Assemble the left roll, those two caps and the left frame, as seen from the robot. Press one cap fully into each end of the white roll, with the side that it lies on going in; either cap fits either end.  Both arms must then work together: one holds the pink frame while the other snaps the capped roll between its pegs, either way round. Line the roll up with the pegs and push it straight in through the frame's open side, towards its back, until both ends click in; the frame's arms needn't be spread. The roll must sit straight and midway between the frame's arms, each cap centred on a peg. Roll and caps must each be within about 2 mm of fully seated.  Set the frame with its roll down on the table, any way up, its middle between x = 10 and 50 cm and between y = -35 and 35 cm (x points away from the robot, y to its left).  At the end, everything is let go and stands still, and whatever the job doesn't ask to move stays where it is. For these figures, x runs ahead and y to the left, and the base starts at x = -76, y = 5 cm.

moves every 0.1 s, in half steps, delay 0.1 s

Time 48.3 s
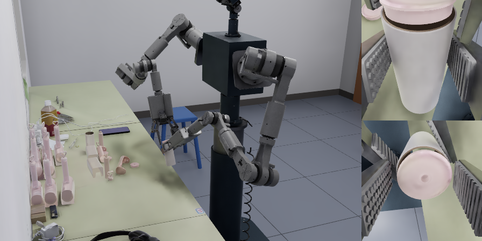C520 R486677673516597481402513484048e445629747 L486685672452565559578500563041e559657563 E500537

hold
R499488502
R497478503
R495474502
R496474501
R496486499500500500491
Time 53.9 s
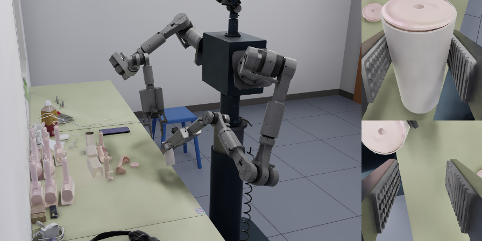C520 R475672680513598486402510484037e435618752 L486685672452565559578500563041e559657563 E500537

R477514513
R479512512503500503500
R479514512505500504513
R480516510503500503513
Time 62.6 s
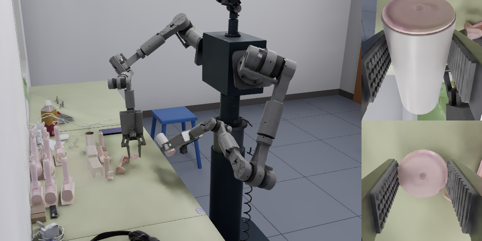C520 R450697683505600495401504486037e434620759 L486684673449558564422500437041e554651552 E500537

R502478501491502495490 L501502498503500503490
R506474502489502490490 L500500500505500504490
R503474503489502490490 L500500500505500504490
R503474503489502490490 L501500498505500504490
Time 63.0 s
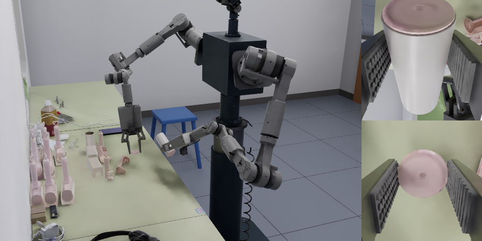C520 R451692683511599488401509486037e432620764 L486684673447554565422500437041e558651552 E500537

R503482503492502493490 L501500498505500504490
R507486504492502493490 L503502499505500504490
R513482506491502490490 L502502501505500504490
R514480507489502490490 L500502500505500504490
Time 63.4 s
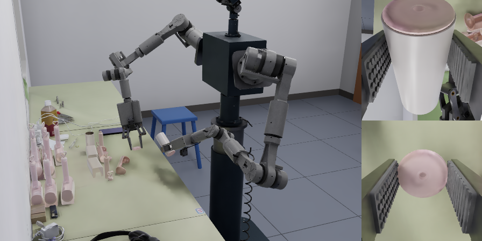C520 R452688684517597481402515487037e431621771 L486684673446551567422500437041e562652551 E500537

R516478508487500489490 L500500500505500504490
R510486508492500493490
R511488506494502494490e507516523 L503500499505500504490
R517482506491502490490e509518530 L501498498507500504490
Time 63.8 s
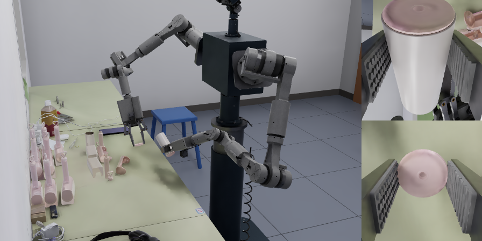C520 R455684685524593473403520486037e431622778 L486684673445547569422500437041e566652551 E500537

R519482506489502490490 L501502498505500504490
R516482510489502490490 L502500501505500504490
R514486509490502492490
R514488509492502493490
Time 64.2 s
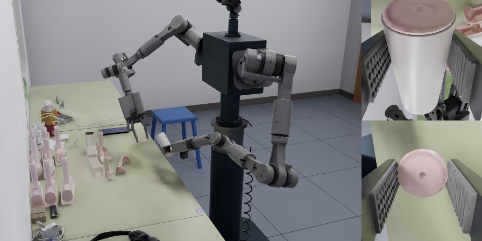C520 R459679686530589466405527485038e433625785 L486684672443544570422500437041e570652551 E500537

R518482508491502490490
R518482508489502490490
R518482508489502490490
R514486507490500492490
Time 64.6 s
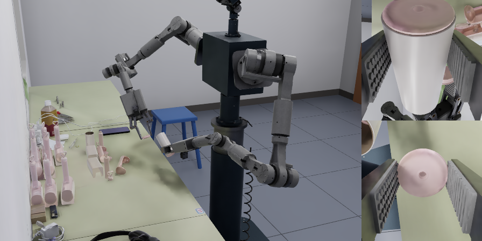C520 R463675687536583458407532484038e435627791 L486684673443543570422500437041e571652551 E500537

R514486507492500493490
R516484508491502490490
R516484508491502490490
R514488509492502491490
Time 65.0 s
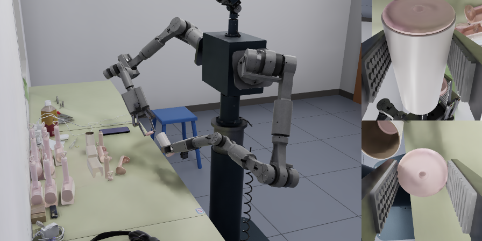C520 R467672688541578452409537483038e438629797 L486684673443543570422500437041e571652551 E500537

R513488506492502493490e505498527
R511490506493500496490e502496524
R511494506495500496490
R512494502494502494490
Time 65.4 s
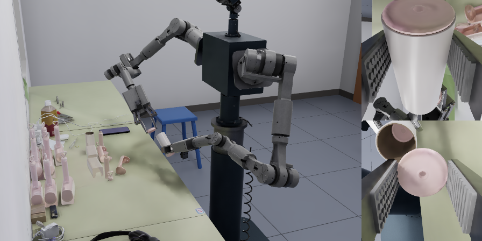C520 R469669689544573447410540481038e439629803 L486684673443543570422500437041e571652551 E500537

R512494502496500494490
R510494501495500496490
R510494501495500496490
R509496503497500497490
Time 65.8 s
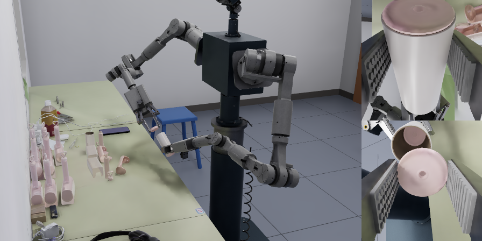C520 R472668690547569444412543480038e441631805 L486684673443543570422500437041e571652551 E500537

R508496501497502497490
R504498499e498492512
R504502499e496492507
R503504497498500499490
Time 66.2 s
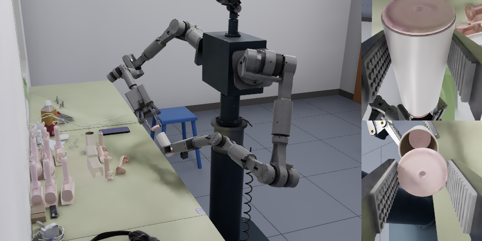C520 R473667689547566442413544480038e442631807 L486684673443543570422500437041e571652551 E500537

R506504496
R508506496
R506504494
R506504496
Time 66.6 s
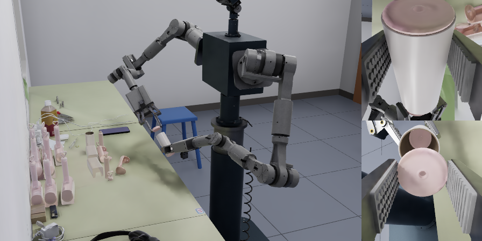C520 R474668689547566442413544480038e443632807 L486684673443543570422500437041e571652551 E500537

R506504496498500499490
R506504496e497496503
R505504498e493490502
hold
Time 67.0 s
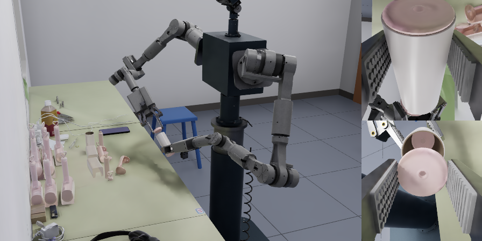C520 R476669688548565441413545479038e443632807 L486684673443543570422500437041e571652551 E500537

hold
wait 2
R501500490
R505502480
R507504479
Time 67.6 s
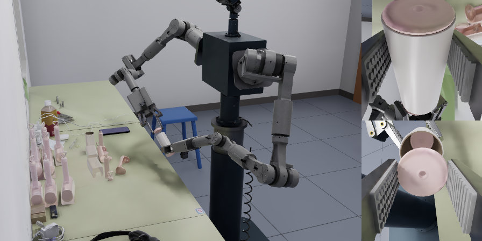C520 R476669687547565441413544479038e442632806 L486684673443543570422500437041e571652551 E500537

R506504481
R507506486
R508508488
R508510488
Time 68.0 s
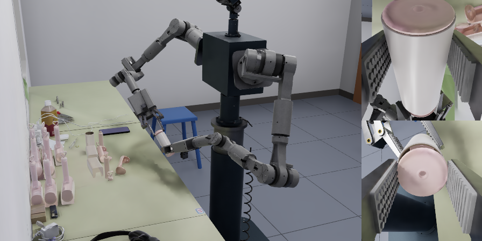C520 R477670683547565441413544479038e442633803 L486684673443543570422500437041e571652551 E500537

R508510490
R504506495e496496499
Re493494502
R500502500500500500514
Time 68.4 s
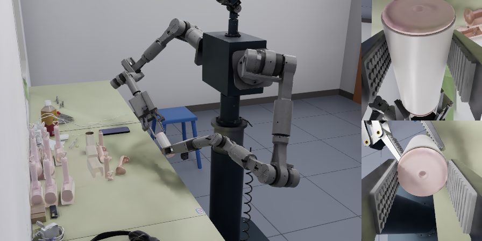C520 R478672682547566441413544479038e443634801 L486685672443544570423501437041e571652551 E500537

R500500500501500498513
R500500500500500500511
hold
hold
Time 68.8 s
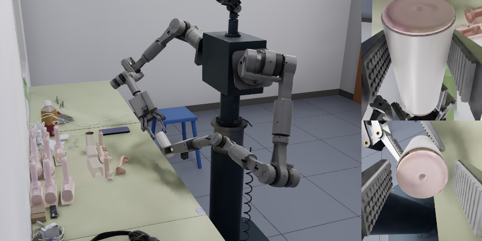C520 R478672681548565441413545479048e442633801 L486685672443544570422501437041e571652551 E500537

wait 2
R496494507
R490486511
R487484514
R487484514
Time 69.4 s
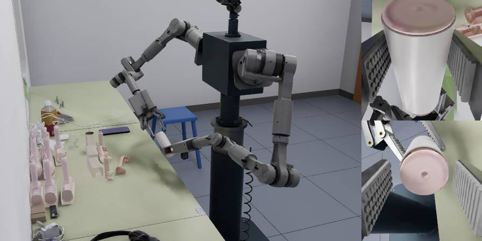C520 R478670683548565441413545479048e442632802 L486685672443544570422501437041e571652551 E500537

R491492508500500500491
R497498501500500500491
R500500500500500500482
R500500500500500500482
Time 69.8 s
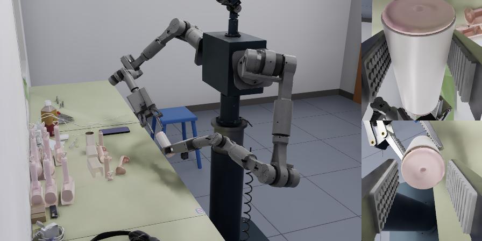C520 R476668684548565441413545479036e441631804 L486685672443544570422501437041e571652551 E500537

R500500500500500500484
R500500500500500500494
hold
hold
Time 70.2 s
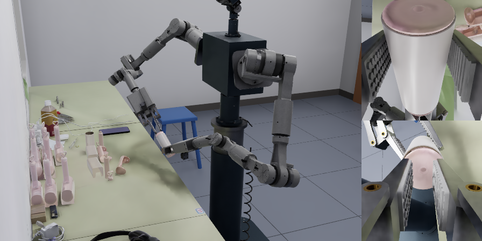C520 R476668684548565441413545479016e441631804 L486685672443544570422501437041e571652551 E500537

hold
R503506497
R506508494
R506508494
R504508493
R504508493e494494498
R506506494e492492497
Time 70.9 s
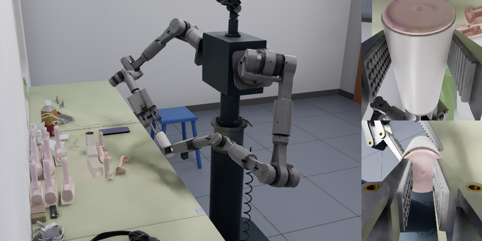C520 R477669683548565441413545479016e441632803 L486685672443544570422501437041e571652551 E500537

R506506496
R504506495
R504506495
R505504498
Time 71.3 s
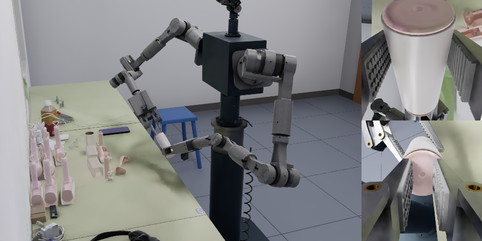C520 R477671682547565441413545479016e441631802 L486686672443544569423500437041e571652551 E500537

R506504496
R506506496
R506506494
R506506494
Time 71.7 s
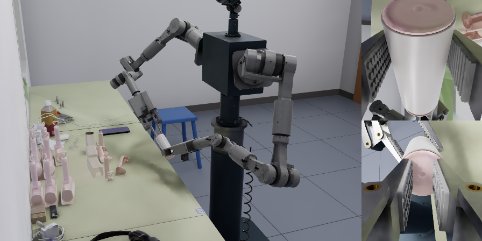C520 R478672681547566441412544479016e441632801 L486687671443545569423501436041e572652551 E500537

R506506494e494494498
R506504496e492492497 L499496502
R504502499
L499496502
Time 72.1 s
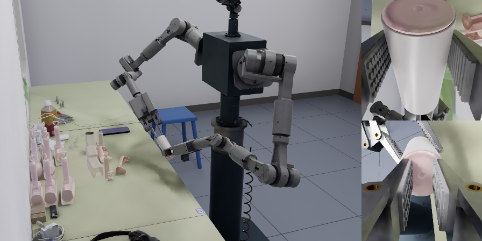C520 R478673680547566441412544480016e440631801 L486687671443545569423501436041e572652551 E500537

L499496502
L499496504
L499496504
L499494502
L499494502
L499496502
L499496502
L499496502
L499496502
L499494504
L499494504
L499496502
R496494507 L499496502
R489486513 L497496501
R484484516 L497496501
R484486516
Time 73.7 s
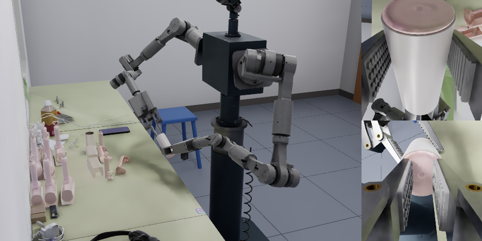C520 R478671681548565441413545479016e440630802 L486685672443544570423501437041e571652551 E500537

R484486516502500501500
R483484518e483474511
R488490511
R482498509504500506508
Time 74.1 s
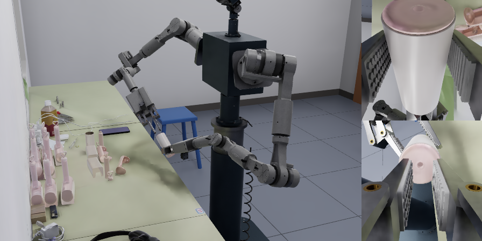C520 R475668685548566441413545480016e437626805 L486685672443544570422501437041e571652551 E500537

R476502509508500507508
R472500507510502508506
R472502507510502508500
R484500503
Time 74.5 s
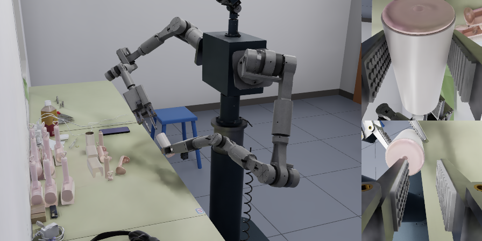C520 R470667686544571445411542483022e434622804 L486685672443544570422501437041e571652551 E500537

R485506499505500504510
R479514499510502508510
R475514498512502508508
R476514496510500508500
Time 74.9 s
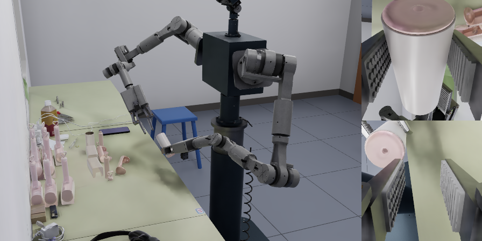C520 R465669687540576449409539486029e432618801 L486685672443544570422501437041e571652551 E500537

R478514497508502507500
R480512497510502508510e484478478
R477514499512502508510e484476473
R474514495510500508508
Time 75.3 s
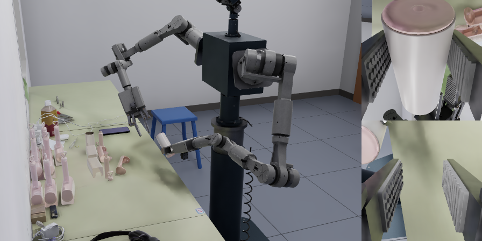C520 R460673687535582455407534490034e429615796 L486685672443544570422501437041e571652551 E500537

R476514496510500508500
R478512497510502508500
R478512497510502508510
R477514499512500508510
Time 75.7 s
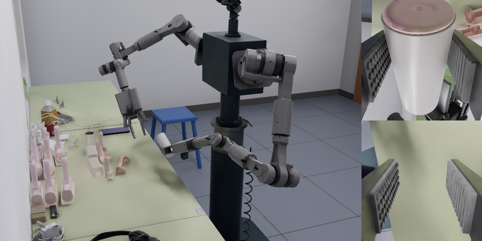C520 R455676686530588462405530493039e427612790 L486685672443544570422501437041e571652551 E500537

R478514497512500508508
R476514496509502510500
R478512497508502507500
R480514497510502508510
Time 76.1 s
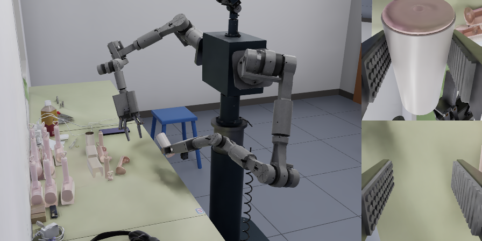C520 R450679686524592469403524497046e425610784 L486685672443544570422501437041e571652551 E500537

R478516497512502508510
R478514497512500508507
R479514495510500508500
R482514496508502507500
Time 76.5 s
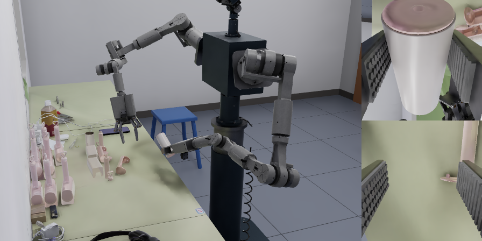C520 R445682686518596477402518499053e425609777 L486685672443544570422501437041e571652551 E500537

R484516497510502508500
R484518497510500508500
R487518495508500507500
R489516496509502505500
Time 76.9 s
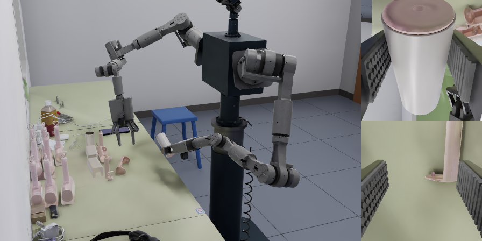C520 R441686685512598484401512501053e425608771 L486685672443544570422501437041e571652551 E500537

R489514496509502505500
R491512497507500504500
R495508496505500504500
R495510496505500504500
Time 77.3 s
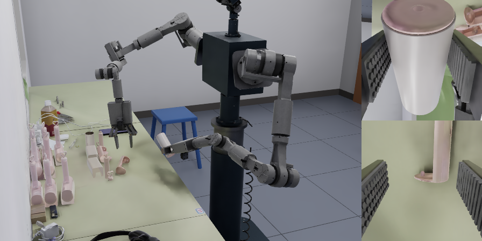C520 R439689685508599490400508503053e426607766 L486685672443544570422501437041e571652551 E500537

R494512498505500504500
R494510498
R494508498503500503500
R494508498505502504500
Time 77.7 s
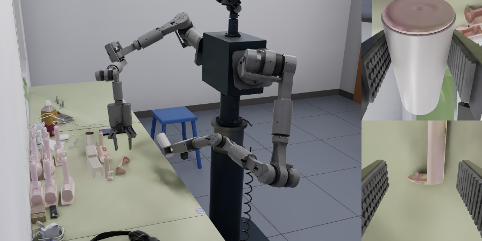C520 R437691685506600493400506503053e426607763 L486685672443544570422501437041e571652551 E500537

R497508497
R497508497504500501500
R496508499
R496508499503500503500
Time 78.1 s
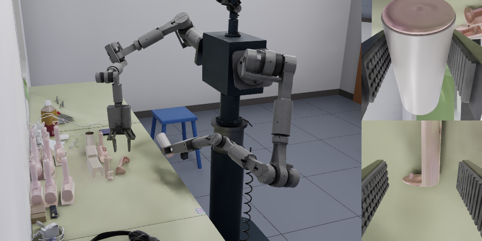C520 R436692684504600496400504505053e427608760 L486685672443544570422501437041e571652551 E500537

R496508501
R497508497503500503500
R494508498505500504500
R497506497
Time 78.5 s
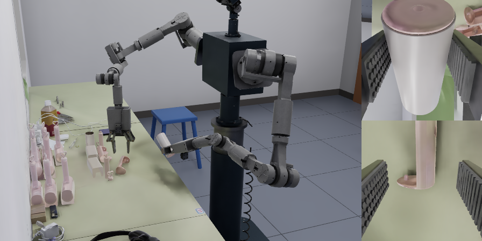C520 R435694684501600499400501504053e428608758 L486685672443544570422501437041e571652551 E500537

R496508499503502503500
R498506499
hold
hold
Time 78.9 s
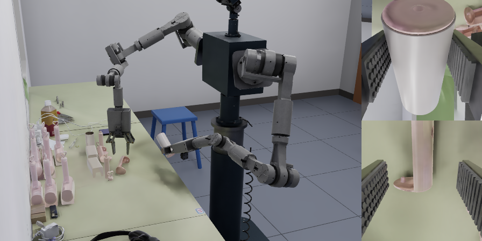C520 R435695684500600500400500505053e428608756 L486685672443544570422501437041e571652551 E500537

hold
hold
R500504500500500500491 L496506511497498497490
R499508502500500500491 L493510521494496494490
R499510502500498500492 L493508527494496494490
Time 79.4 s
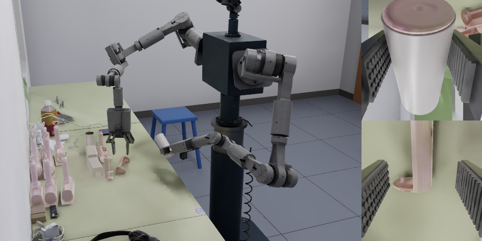C520 R434695684500600501400500505048e428608756 L484686673443546568424500436041e569653553 E500537

R500510500 L492506529494496494490
R500510500 L491508527492496491490
R499508502 L493506521494496494490
R499506502501500498494 L492504523496496494490
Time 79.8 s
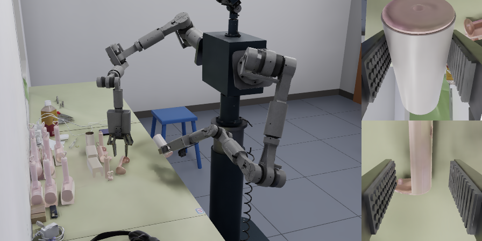C520 R434697684499600501400499505042e429609756 L483688678443553563426501433041e562656561 E500537

R500506500500500500494 L492510523494496492490
R500508500500500500495 L492508525492496491490
R500508500 L491508527492496491490
R500510500 L488506528494496494490
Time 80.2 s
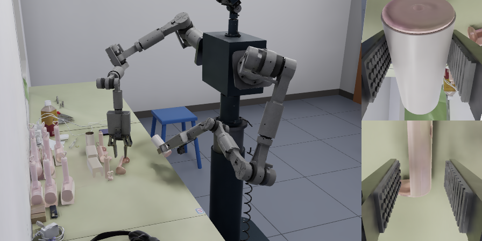C520 R434699684500600501400500505035e429609756 L481690682445560558428502430041e556658569 E500537

R502508501 L492504523496496494490
R502506501 L492506523496496494490
R500506500 L492508525494496494490
R500506500 L492510525492496491490
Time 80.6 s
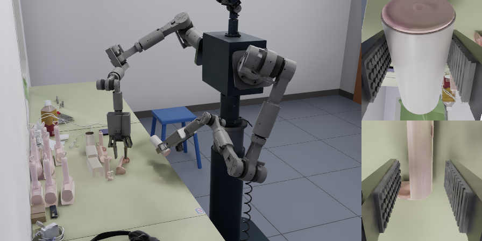C520 R434700684500600501400500505035e429610756 L479692687446565554431502428041e550659578 E500537

R499508502 L491508527492496491490e450492540
R500508500 L489506526492496493490e445488538
R500506500 L489504520495496496490
R500504500 L492506523496496494490
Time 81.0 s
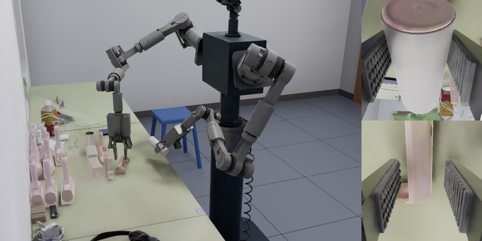C520 R434701684500600501400500505035e430611756 L477694692449571548434502425041e540658586 E500537

R500506500 L492510523492496491490e449482538
R500508500 L492508525492496491490e440476534
R502508501 L487506525492496493490
R502506501 L487508525492496493490
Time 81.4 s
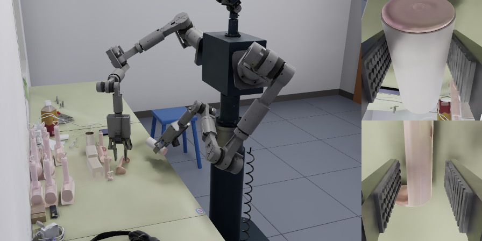C520 R434702684500600501400500505035e430611756 L476696696452577542437502423041e532655594 E500537

R500504500 L493506521496496494490e454474524
R500506500 L495508515494496494490e447468520
R500508500 L490510511489496494490
R500508500 L491512514492494493490
